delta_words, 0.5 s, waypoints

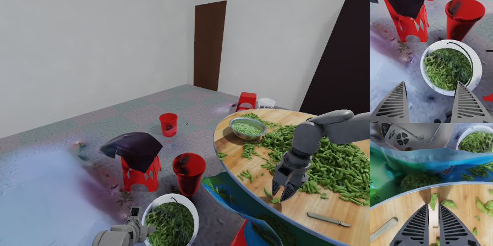R 398 594 397, 0 100 0, -55 0 83, 24. L -226 847 390, -4 87 50, 100 4 0, 118. Base. Camera 624, 0 50 87, 100 1 0

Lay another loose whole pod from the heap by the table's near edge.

R right 1 up 27 away 2 tipaway 0 open 1 L right 0 B500500500
